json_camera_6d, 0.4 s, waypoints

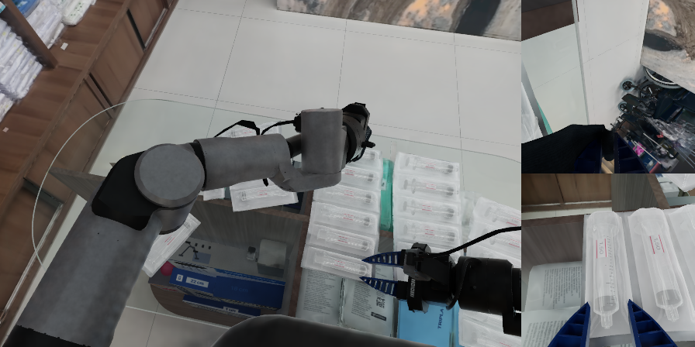R 215 195 700, -79 4 61, 27 -88 40, 29. L 227 -106 800, 46 -25 85, 9 -94 -32, 9. Camera 730, 0 -41 -91
{"right": {"position": [0.215, 0.195, 0.700], "rotation": [-0.556, -0.480, -0.679, 0.266, -0.876, 0.402], "gripper": 0.029}, "left": {"position": [0.227, -0.106, 0.800], "rotation": [-0.882, -0.229, 0.411, 0.094, -0.941, -0.324], "gripper": 0.009}}

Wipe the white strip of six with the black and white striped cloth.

{"right": {"position": [0.215, 0.195, 0.700], "rotation": [-0.556, -0.480, -0.679, 0.266, -0.876, 0.401], "gripper": 0.000}, "left": {"position": [0.216, -0.125, 0.726], "rotation": [-0.916, 0.034, 0.400, -0.099, -0.985, -0.141], "gripper": 0.000}}
